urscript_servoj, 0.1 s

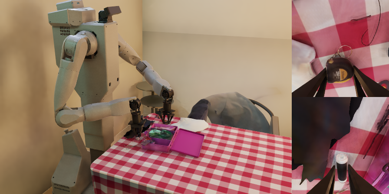R joints 9 -21 31 114 86 -26 92, 347 -109 22, 12 -7 -99, 98 15 11, 24. L joints 27 45 -58 -99 -34 25 75, 461 163 15, -2 -6 -100, -94 34 -1, 47. Camera 937 -1669 893, -31 89 -34, 95 33 0
servoj([0.1558, -0.3604, 0.5414, 1.9925, 1.5024, -0.4565, 1.6054]) # right
rq_move(188) # right
servoj([0.4655, 0.7805, -1.0176, -1.7197, -0.5942, 0.4437, 1.3091]) # left
rq_move(122) # left

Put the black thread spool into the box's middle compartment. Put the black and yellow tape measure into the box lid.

servoj([0.1588, -0.3589, 0.5407, 1.9959, 1.5023, -0.4573, 1.5870]) # right
rq_move(173) # right
rq_move(151) # left
